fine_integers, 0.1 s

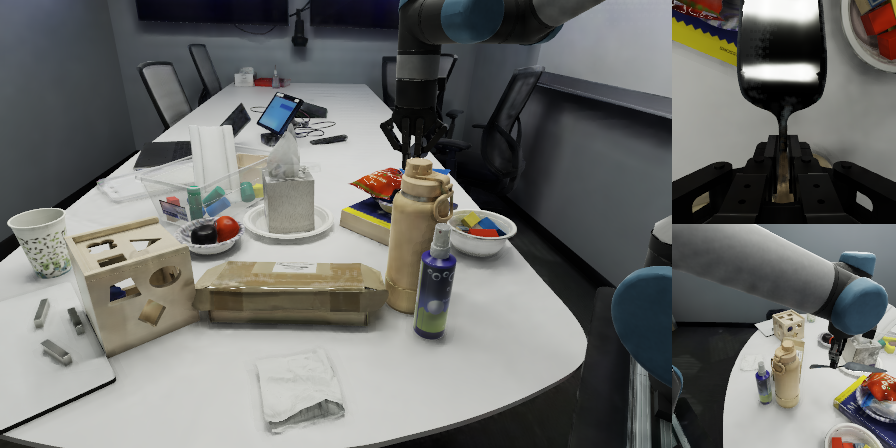R 502 -157 212, -5 3 -100, -96 -26 4, 7. Camera 192 551 437, 51 -75 -43, -82 -57 2
50163,-15687,21158,24850,-19044,-950,655

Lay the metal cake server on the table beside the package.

51480,-14623,19551,26236,-16716,-1395,10
